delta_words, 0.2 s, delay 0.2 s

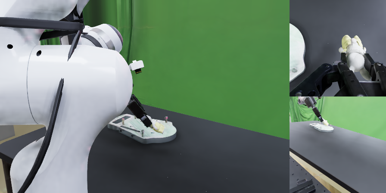R 9 364 886, 61 78 -12, 4 -19 -98, 35. Camera 488, 0 30 95, 100 0 0

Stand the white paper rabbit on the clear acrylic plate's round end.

R right 13 up 7 away 57 tipnear 5 ccw 11 tipleft 20 close 35
